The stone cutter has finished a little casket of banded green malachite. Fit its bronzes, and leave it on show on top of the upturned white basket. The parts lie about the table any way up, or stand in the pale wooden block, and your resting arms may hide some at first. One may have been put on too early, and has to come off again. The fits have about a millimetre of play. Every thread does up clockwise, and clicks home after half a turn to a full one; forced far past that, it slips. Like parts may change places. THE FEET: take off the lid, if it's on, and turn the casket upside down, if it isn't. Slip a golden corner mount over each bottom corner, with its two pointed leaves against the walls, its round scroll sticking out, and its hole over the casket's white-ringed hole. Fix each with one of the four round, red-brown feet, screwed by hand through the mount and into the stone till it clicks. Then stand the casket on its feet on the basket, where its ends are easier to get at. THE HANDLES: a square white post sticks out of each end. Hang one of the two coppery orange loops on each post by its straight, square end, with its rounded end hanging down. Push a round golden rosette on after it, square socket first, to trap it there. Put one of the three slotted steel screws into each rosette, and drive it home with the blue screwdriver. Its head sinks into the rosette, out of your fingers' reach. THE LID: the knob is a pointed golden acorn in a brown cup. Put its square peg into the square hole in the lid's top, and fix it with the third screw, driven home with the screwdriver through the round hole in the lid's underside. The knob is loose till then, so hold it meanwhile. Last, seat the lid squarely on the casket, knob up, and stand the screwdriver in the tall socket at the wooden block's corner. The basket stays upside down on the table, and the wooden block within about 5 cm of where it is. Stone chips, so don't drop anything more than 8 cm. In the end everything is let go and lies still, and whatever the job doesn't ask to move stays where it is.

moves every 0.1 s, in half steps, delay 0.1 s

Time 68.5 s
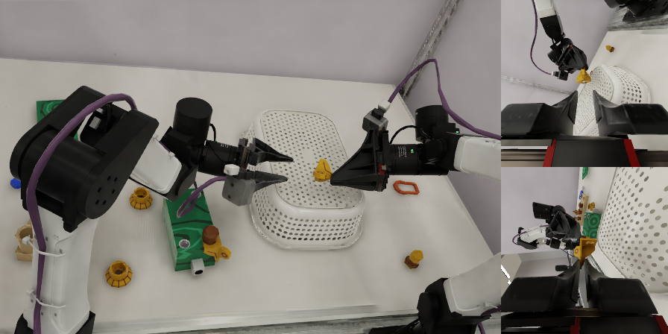C545 R563639384404527510529594520012 L545639382599502486492588453033

R498496498 L512486500505500497500
L508488501
L506488499
L507488497
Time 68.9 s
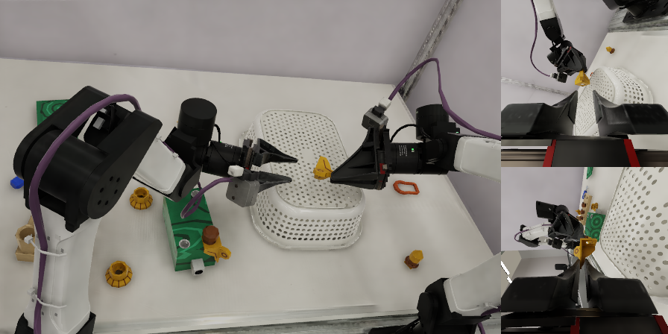C545 R563638384404525509526594523012 L547639382599502486492588454033

R500504500 L507488497
L507488497
L504488499
L502490500
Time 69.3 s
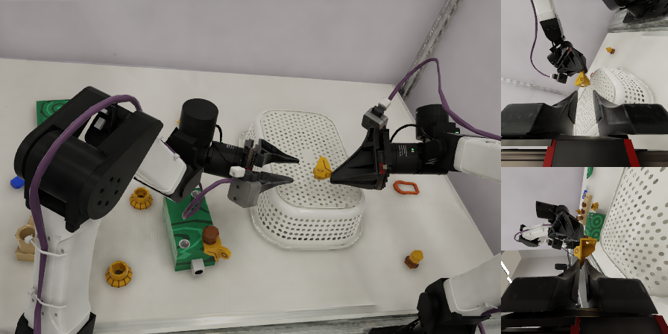C545 R563638384404525509526594523012 L548638381599501485492588454033

L500492500
L500496500
hold
hold
